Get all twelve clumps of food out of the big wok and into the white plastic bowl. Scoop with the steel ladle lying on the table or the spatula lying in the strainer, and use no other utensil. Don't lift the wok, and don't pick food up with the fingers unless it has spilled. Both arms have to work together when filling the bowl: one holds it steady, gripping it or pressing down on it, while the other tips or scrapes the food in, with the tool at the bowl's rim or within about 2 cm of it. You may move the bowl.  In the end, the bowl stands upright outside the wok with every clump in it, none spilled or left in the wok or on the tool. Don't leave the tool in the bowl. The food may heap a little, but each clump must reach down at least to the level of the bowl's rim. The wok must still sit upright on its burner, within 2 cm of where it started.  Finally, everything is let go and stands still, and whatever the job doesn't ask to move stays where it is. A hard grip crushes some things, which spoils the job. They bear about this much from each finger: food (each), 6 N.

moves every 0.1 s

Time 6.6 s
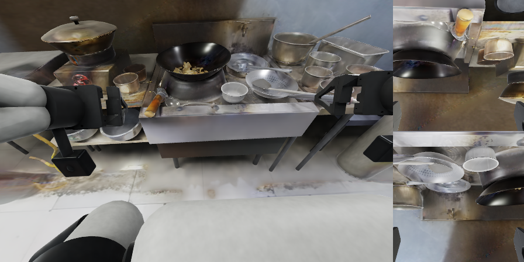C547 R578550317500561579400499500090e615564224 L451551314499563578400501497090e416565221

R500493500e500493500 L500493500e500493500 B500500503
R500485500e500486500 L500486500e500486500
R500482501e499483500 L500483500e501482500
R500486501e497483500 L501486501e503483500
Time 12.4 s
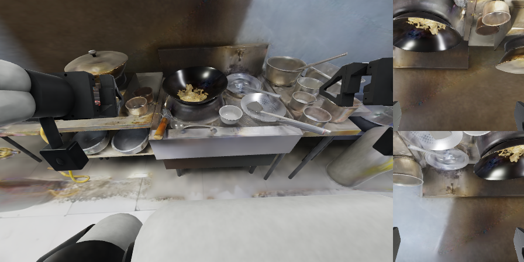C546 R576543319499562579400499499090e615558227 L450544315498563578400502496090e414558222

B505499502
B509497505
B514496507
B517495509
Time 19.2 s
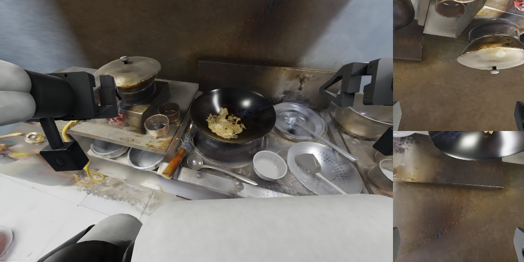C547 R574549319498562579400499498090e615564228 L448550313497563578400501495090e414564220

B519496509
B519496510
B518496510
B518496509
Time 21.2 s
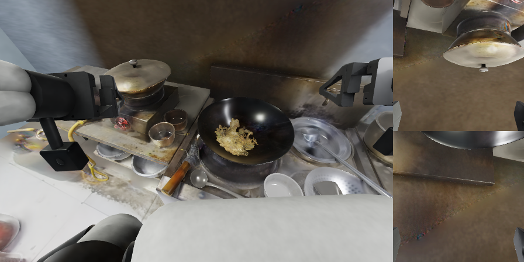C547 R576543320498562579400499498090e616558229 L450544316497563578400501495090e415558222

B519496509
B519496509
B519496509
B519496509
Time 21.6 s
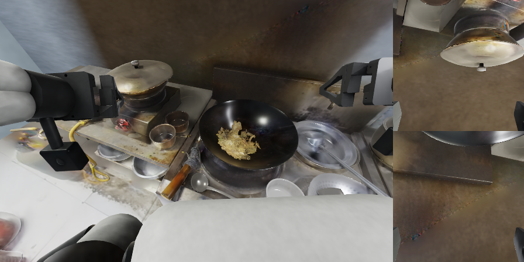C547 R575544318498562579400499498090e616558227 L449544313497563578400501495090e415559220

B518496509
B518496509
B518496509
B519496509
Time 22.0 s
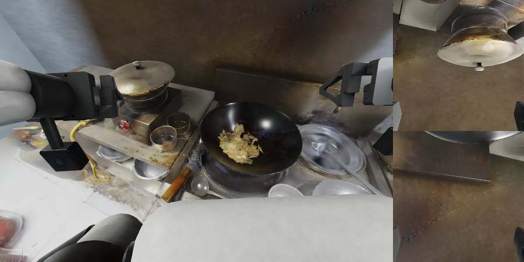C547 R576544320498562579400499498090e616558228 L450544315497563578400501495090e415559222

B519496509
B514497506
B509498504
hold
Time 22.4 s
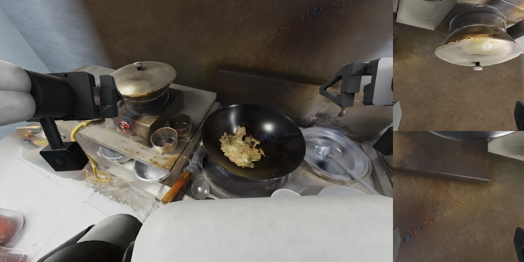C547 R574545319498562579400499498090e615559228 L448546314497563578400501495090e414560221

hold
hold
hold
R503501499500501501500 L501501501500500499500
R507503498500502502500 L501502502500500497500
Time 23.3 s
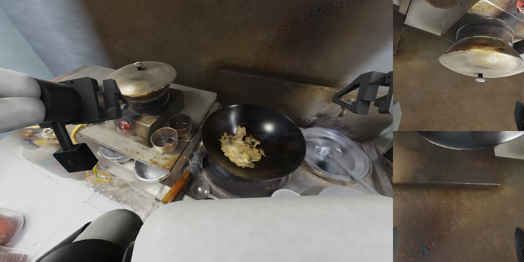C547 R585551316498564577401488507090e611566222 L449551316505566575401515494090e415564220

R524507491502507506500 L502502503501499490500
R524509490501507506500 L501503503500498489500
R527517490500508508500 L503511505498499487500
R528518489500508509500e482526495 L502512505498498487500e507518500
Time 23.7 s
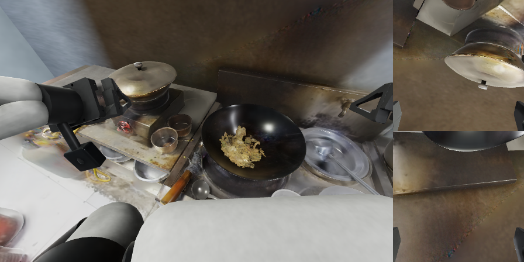C547 R594557313499564577404479517090e605575217 L450554318515565575405531493090e417569219

R528519488500509510500e480528498 L501512505498498487500e508520500
R529517488502511509500 L502508505500498486500
R525516489502510508500 L501507505500498487500
R523519489502510509500 L502511505498498487500
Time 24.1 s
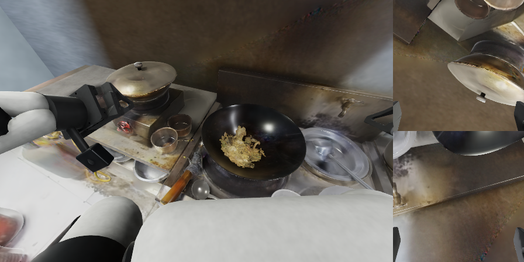C547 R605565309501563577410466529090e597585215 L451558320525562574413548490090e420575219

R523521488502510510500 L502513506497498485500
R519519489502509509500 L502512504498498487500
R518519490503509509500 L502511504498498487500e510515498
R519522490503510510500 L503513506498498485500e511517499
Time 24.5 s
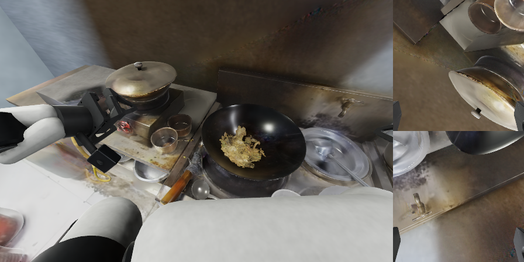C547 R613574305504562578420455540090e589592214 L452564322536558573424564486090e423579217

R518519490502509509500 L501509506499498488500
R518518490503509509500 L501508505499498488500
R519522489503510510500e479516510 L502511506498498485500
R517520490502509509500 L501510505498498487500
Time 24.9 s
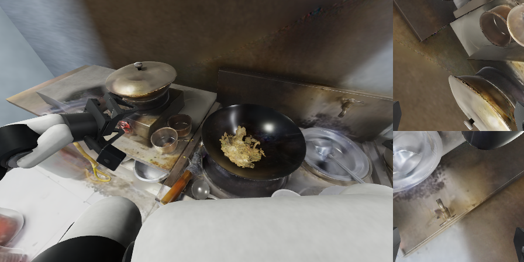C547 R620582301505560579433443548090e580598215 L453568324545552572437576484090e425583216

R518520489501511509500 L501511505498498486500e512515500
R519523487501513510500 L502514507498498483500e514518500
R515518490501510508500 L499508505499497488500
R512516490501510509500 L499506506499497488500
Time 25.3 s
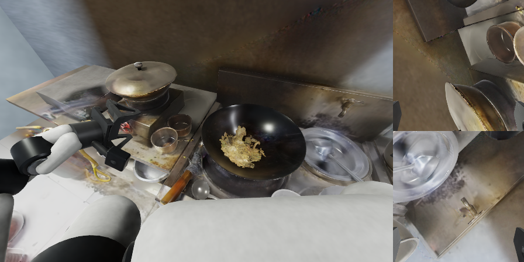C547 R626589297509560579448435555090e574601217 L454574326553545572453586481090e430589216

R512518489500512511500 L501512508498498483500
R511521484499515513500 L500517509497497480500e516516501
R508519483498515514500 L499517508497496480500e519518501
R504518482498515514500 L499514509498496480500
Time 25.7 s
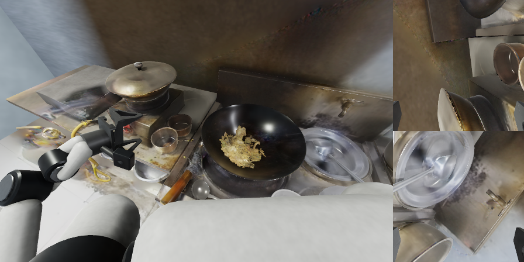C547 R631596292514562577472428563090e567603216 L455581329562532572478595477090e435594216

R501516483498514514500 L498514510498497480500
R500515484498514514500 L499515510497497480500
R500515484497514514500 L499516509497497481500e518514504
R500515484497514514500 L499515509497497481500e520516505
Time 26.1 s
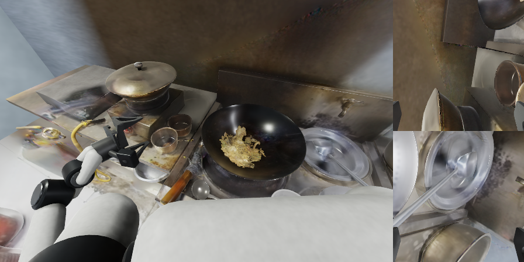C547 R632601286516567572500427568090e559604215 L455587333566516573507596473090e439598217

R500515483498514514500 L499515510497496480500
R500515483498514513500 L501515509498497481500
R499515483498514514500 L500515509498497480500
R499515484497514514500 L503514509496498481500
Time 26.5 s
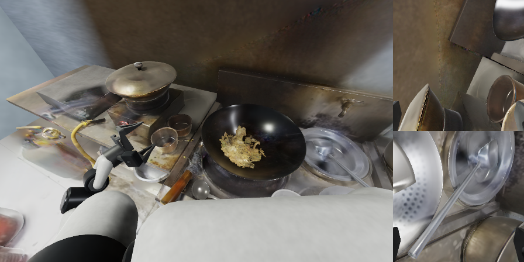C547 R633607280517572568527431567090e553605216 L456595336566501575533590470090e445602218

R499515484497513514500 L508512508495499482500
R500514484498513513500 L516507509494500483500e514508504
R501513483498514514500 L522506509492501484500e515507503
R500512485498513513500 L530501507490503487500
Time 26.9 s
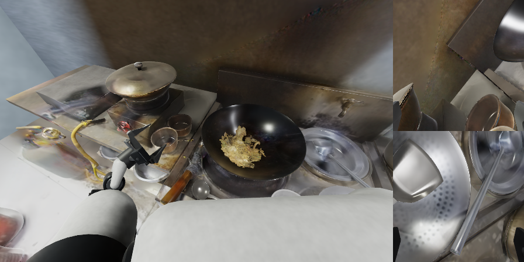C547 R634613274515577562552441561090e548605217 L464599340566493575552576461090e449605219

R500511487498512511500 L535496506490505490500
R499507491499509508500 L529495503493505493500
R500506492499508508500e496498497 L527497503492504494500
R500507491498508509500e497498495 L532495504490505494500
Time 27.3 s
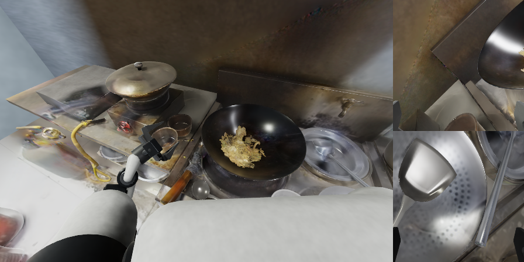C547 R635616270513579560568449553090e546606219 L476599342570496572557565449090e450605220

R500509490498508509500 L538493502491507493500
R499510489498509509500 L536495503491506494500
R499510489498509509500 L536494504490506494500
R498509490498509510500 L536492504491506495500
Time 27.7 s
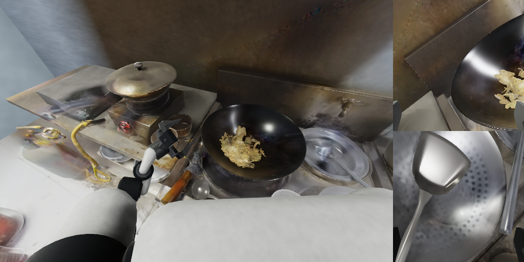C547 R635620265511582556580460545090e545606218 L491598343575498566558550436090e451606222

R499508492499509510500e500498497 L535493504491506495500
R500507491499509509500e500498494 L536493504490506494500
R500508490498508509500 L535493504491506494500
R500508489498509509500 L536492504491506494500e498501519
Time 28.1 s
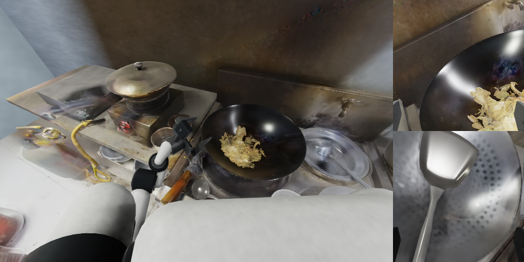C547 R636624262508584554590471533090e545605218 L505597345580500559556535425090e452607227

R499509490498509509500 L536492505491506494500e498501521
R499509490499509509500 L534492505491506494500
R499508492499508510500e504496490 L534494504491506495500
R499509491499507510500 L535497502490506495500
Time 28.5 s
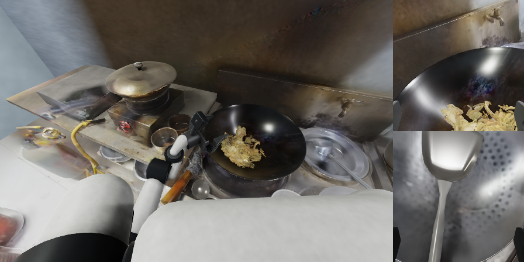C547 R637627258504585552596482521090e545605217 L520595346586501551550520416090e452608235

R499507490498506508500 L531496502492505496500
R499506492499506507500 L529500497493505499500
R499505494499505506500 L531504490493506501500e495496515
R498505495499503505500 L525504490495505501500e493496513
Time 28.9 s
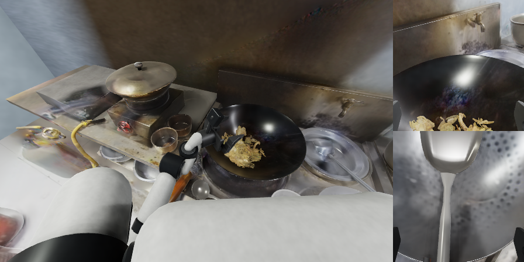C547 R637629256502586551599490513090e547604214 L533596344590504544543510411090e453608240

R498504495499502504500 L520508486496506504500
R498502496499501503500 L521512479497507506500
R498502498499501503500 L522511476498507507500
R498501499 L517511476499507508500
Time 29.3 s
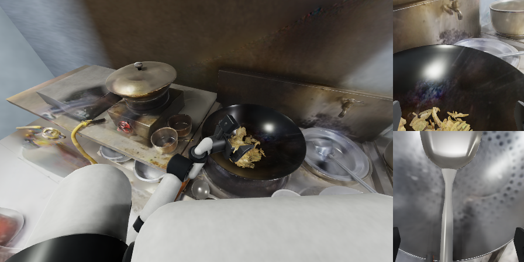C547 R637630255501586550599493510090e547604213 L542601336593513535534509406090e450607242

R498500499 L515510474500507509500e482490508
R497500499 L515512471500507510500e480488510
R497500499 L509508481501505507500
L509507482501505507500
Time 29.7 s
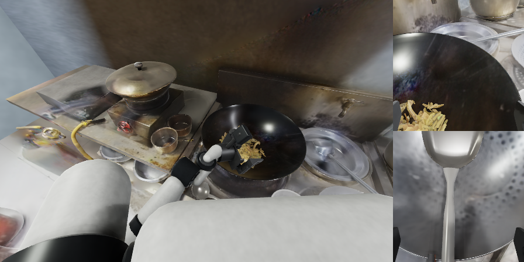C547 R637630254500587550599494511090e548604213 L547605326594522527525511404090e445604244

L513511476501506509500
L516512469501507509500
L508507483501504506500e489490513
L509507482501505506500e490489517
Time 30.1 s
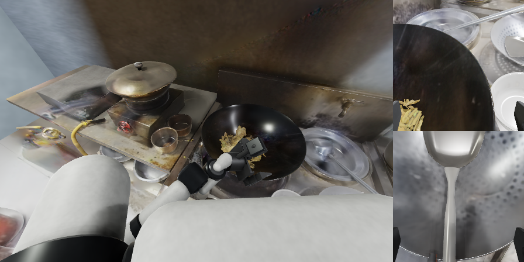C547 R637630254500587550599494511090e548604213 L553610316592533519515514402090e442601247

L512512477501506509500
L515517470500507511500
L509511483500504507500
L509508485501504506500
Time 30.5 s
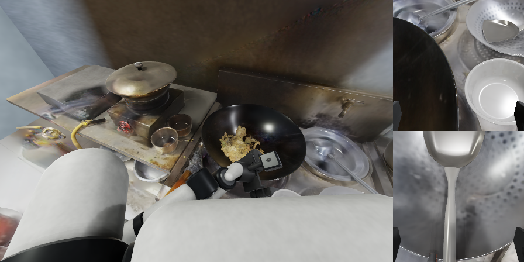C547 R637630254499587550599494511090e548604212 L558615306589544512506515401090e441599252

L513511478501506509500e504494519
Re500497495 L517514469500508510500e507494522
Re501497495 L510508486502505507500
R502498500 L510507487502504506500
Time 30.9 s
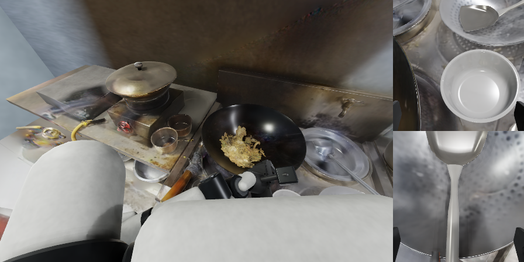C547 R636631254498587549599496511090e548603211 L563620297584553505496515401090e443598258

R502498502 L513512477501506508500
R502498502 L517514469500508510500
R502498501 L511508482500505507500
L512505485501504505500
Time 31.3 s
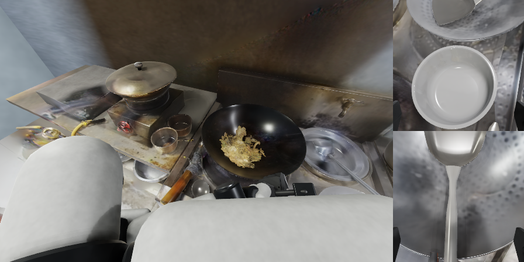C547 R636631254499587549599495511090e548603211 L569625288578562499487514402090e449599262

L512509481501505507500
L512510476500506507500e518499513
L509505486500504505500
L507504492501503504500
